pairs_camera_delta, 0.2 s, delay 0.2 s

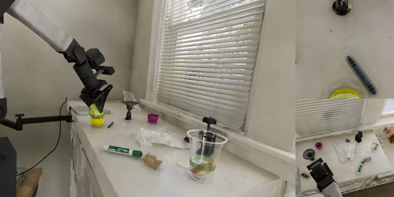R -220 44 787, 30 75 59, 78 16 -60, 61. Camera 248, 10 -99 -14

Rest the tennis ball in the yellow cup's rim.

position x=+5 y=+7 z=+7 rotation rx=+1.9 ry=+0.5 rz=-1.3 grip=-3
